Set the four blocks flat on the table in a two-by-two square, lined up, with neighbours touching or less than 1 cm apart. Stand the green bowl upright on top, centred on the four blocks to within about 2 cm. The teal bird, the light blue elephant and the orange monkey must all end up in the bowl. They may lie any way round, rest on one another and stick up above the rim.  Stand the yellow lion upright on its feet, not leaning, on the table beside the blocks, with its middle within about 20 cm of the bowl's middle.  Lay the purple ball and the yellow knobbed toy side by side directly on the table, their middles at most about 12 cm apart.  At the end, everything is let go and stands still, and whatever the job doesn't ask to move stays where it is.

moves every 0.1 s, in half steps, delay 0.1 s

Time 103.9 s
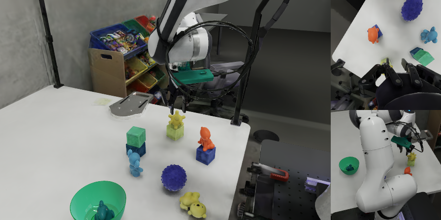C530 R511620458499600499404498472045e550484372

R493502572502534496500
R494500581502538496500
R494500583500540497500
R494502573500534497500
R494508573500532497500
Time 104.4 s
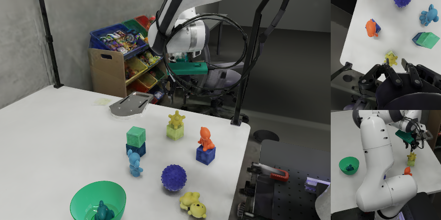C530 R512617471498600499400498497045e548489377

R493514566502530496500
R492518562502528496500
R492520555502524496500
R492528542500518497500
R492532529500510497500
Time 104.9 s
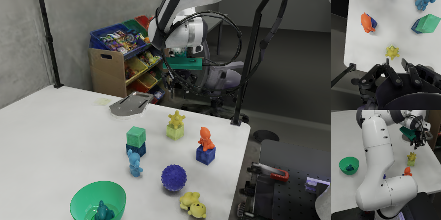C530 R512617478499600500401499510045e547492380

R493536521500506497500
R492538516500504497500
R491536515
R489536516
R489532516
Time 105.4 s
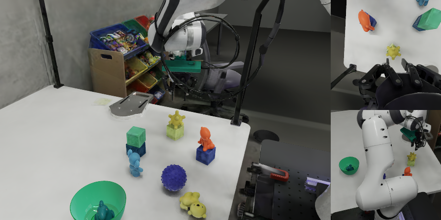C530 R513620479500600499401500512045e545495381

R487526515
R487522515
R487518515
R488518514
R488518514
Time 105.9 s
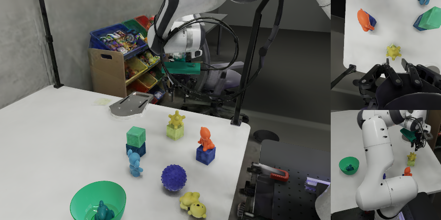C530 R512622479500600499401500512045e545497382

R491518512
R493514511
R496508508
R498502504
hold
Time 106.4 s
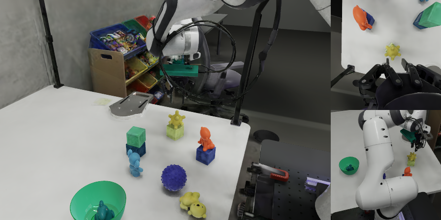C530 R511624481500600499401500513045e544499383

R500496500
R500496500
R502496499
R502496499
R502496496
R502496496
R502496496
R502496496
R502512496
R502526496
R504546495
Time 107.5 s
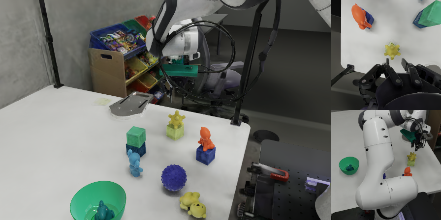C530 R511624481500600500401500513045e544500384

R505562496
R507568499
R507566502
R505546504
R502528506
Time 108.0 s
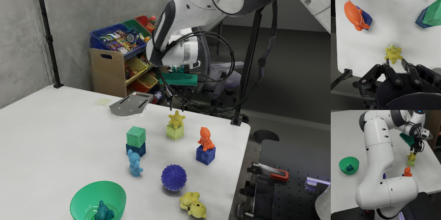C530 R512634479500600500401500515045e543503385

R499514508
R497508510
R497508510
R499508508
R499508506500498500460
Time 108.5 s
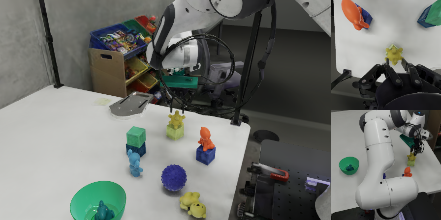C530 R512635480500600500401500514045e542504386

R498508504499500498460
R498504501499500498460
R499502498499500498468
R500498497500500500478
R500498497500500500488
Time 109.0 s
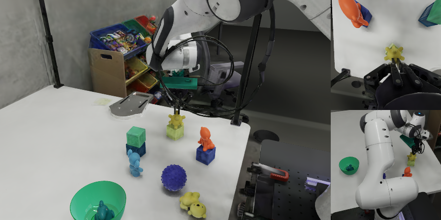C530 R511636481500600500401500513005e542505386

R500496497500500500495
R500496497500500500495
R500496497500500500495
R500496497
R500496497
R500496497
R500496497
R500480497
R500462497
R502446496
R505436494
R510450490
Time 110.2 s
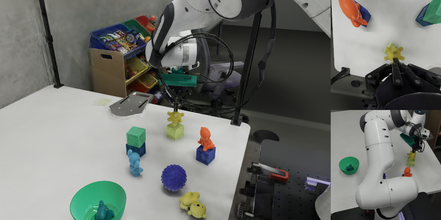C530 R510631482498600501401498513005e542504386

R515468486
R519484482495500494495
R522494483497500492495
R522496486497500492495
R516496488
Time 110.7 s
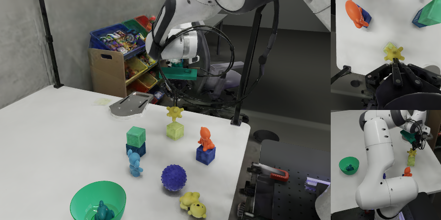C530 R510627482499600500401499512005e543501385

R508494491
R502494496
R499496498
hold
hold
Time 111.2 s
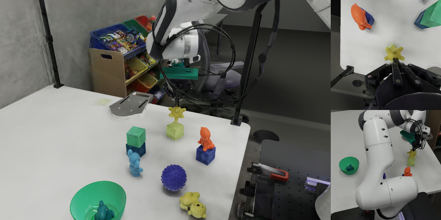C530 R511626480500600499401500513005e544500383

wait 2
R503490488
R508478474
R516454442
R520434416
R522430402
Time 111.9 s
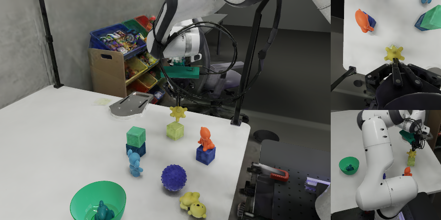C530 R513623475502600499401502513005e545495379

R521434397
R525444402
R520462431504502505495
R521472433505502504495
R521476433506500505495
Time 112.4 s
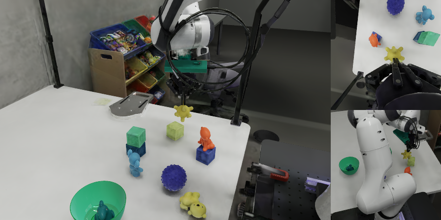C530 R518613457502600497401502513005e552481367

R524478423506500505495
R516480442506500505495
R513490439506500505495
R515498435506500505495
R519506427506500505495
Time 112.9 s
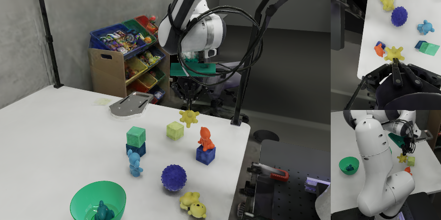C530 R521612444502600497401502513005e558474362

R512504447506500505495
R509516450506500505495
R510526454506500505495
R512540447506500505495
R505530464506502505495
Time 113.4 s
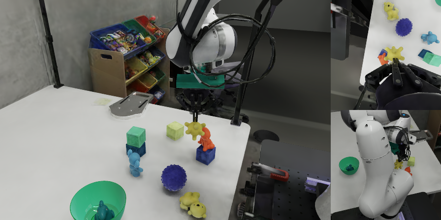C530 R526618430503600496401503512005e562471358

R500542467508502507495
R497550470506502508495
R499564466506502508495
R502552486506500505495
R508560491508498504495
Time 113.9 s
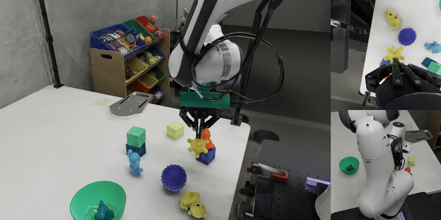C530 R527627419501600496401501514005e560473358

R508566494510498503495
R510572490508498501495
R509564495508498501495
R507560502508498501495
R505554509508498501495
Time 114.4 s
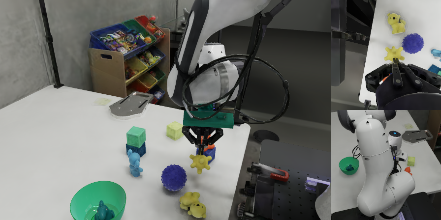C530 R529637413500600496401501514005e554477359

R503548513507500502495
R499542518507500502495
R496538521507500502495
R492528526507498502495
R491526527507498502495
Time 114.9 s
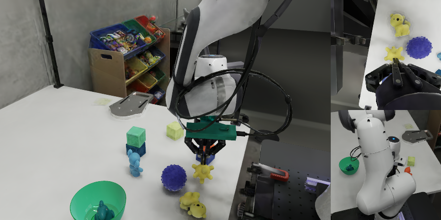C530 R530643410501600496401501514005e551480361

R492526529507498502495
R492530529507500502495
R492532529508500501495
R492532529508500501495
R492526529508500501495
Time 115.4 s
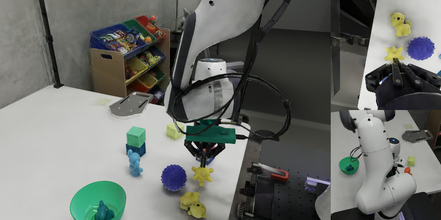C530 R530645410501600496401501514005e549482363

R494520528507498502495
R494516528507498502495
R494514528507500502495
R494512528507500502495
R494512522506500501495
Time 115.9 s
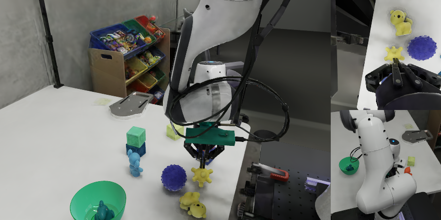C530 R530647412500600498401500514005e547484364

R497510515
R498506507
hold
hold
hold
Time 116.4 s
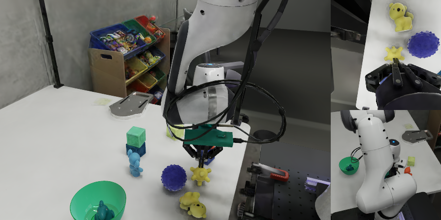C530 R529648414500600499401500513005e546486365

R500496500
R500496500
R500496500
R500496500
R500496500
R500496500
R500496500
R500496500501500502535
R500496500501500502535
R500496497500500500534
R500498497498500501524
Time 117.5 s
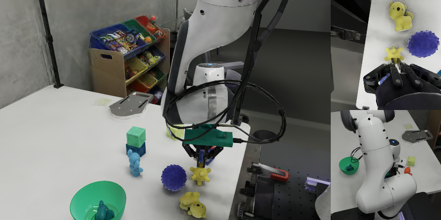C530 R529648414500600500401500513025e546486365

R502498496498500501515
R502500496498500501505
R504500495
R504500495
R504500495
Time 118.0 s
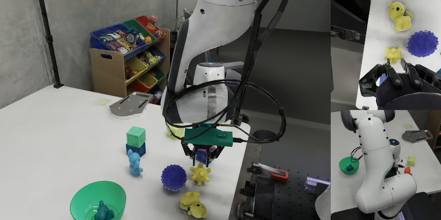C530 R529648414499600500401500513040e546485365

R502500496
hold
hold
hold
R501480502500498500526
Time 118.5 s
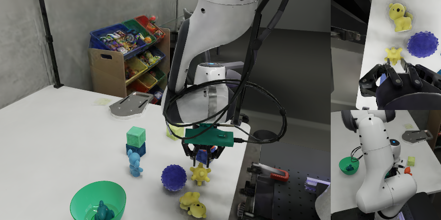C530 R529648414499600499401499513041e548484365

R502460506500496500526
R509434541502484499524
R517416571500472497514
R524404593499464498500
R529398602496460498500
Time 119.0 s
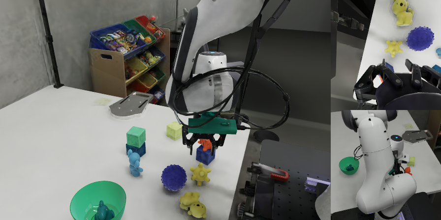C530 R531638424499600501400499501067e553479365

R530400603496456498500
R524402606498454497500
R512436577499466498500
R504472548498478497500
R501500527498486494500
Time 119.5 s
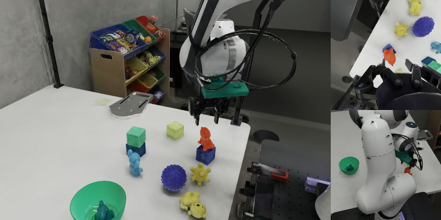C530 R536622441496600501402497478067e563473367

R503514520499488493500
R502516519499490493500
R499514518499494493500
R499512518499496493500
R496510518499498493500
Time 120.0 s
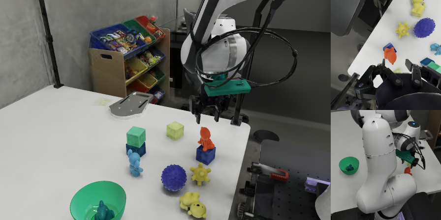C530 R536623441497600500403497475067e563473367

R496510518499498493500
R497510515499498493500
R498510514499498493500
R500508510
R502504506
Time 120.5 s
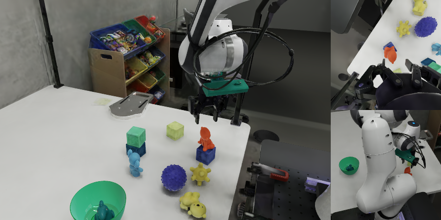C530 R535624443500600500404500473067e561474368

hold
R503496500
R502494499
R502494499
R500494497
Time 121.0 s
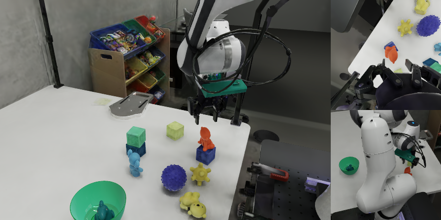C530 R536625444501600500404501473067e560475368

R500494497
R498496497
R496496495
R496496495
R496512495
R499530496
R499556496
R500578497
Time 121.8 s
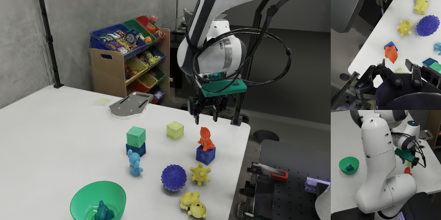C530 R535627442500600498403499474067e559477370

R504584505
R503582513506496501500
R504562518507496499500
R502542519506496501500
R501526517506496501500
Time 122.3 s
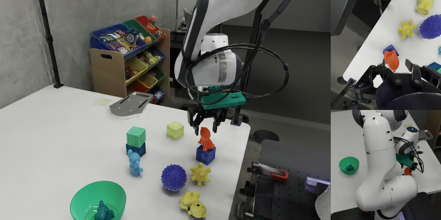C530 R536636441500600497403500474067e555481373

R498518517506498501500
R498516514507498502460
R499516511506498501460
R502516509506498501460
R503512508503498500460
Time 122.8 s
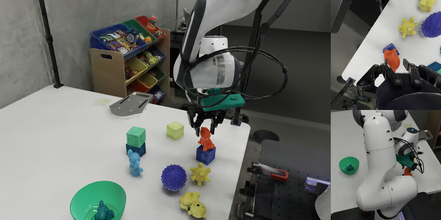C530 R535637443500600499404499473044e554482374

R501508504502498499460
R500502503500500500465
R501502502500500500466
R501502502500500500466
hold
